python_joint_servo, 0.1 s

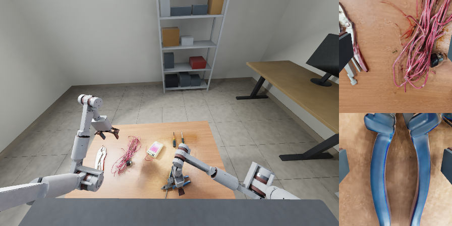R joints 130 -92 -151 -88 35 108 -40, 313 -20 12, 0 -1 -100, 95 30 0, 77. L joints -113 -86 103 -112 -12 133 -20, 527 400 188, 1 0 -100, 1 -100 0, 78. Torso joints 601. Base. Camera 114 0 816, 71 3 -70, 1 -100 -3
right.servo_j([2.274, -1.607, -2.642, -1.540, 0.617, 1.891, -0.702])
right.gripper.move(0.077)
left.servo_j([-1.977, -1.504, 1.797, -1.962, -0.207, 2.329, -0.342])
left.gripper.move(0.078)
torso.move(0.601)
base.move(0.000, 0.000, 0.000)

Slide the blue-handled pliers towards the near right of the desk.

right.gripper.move(0.075)
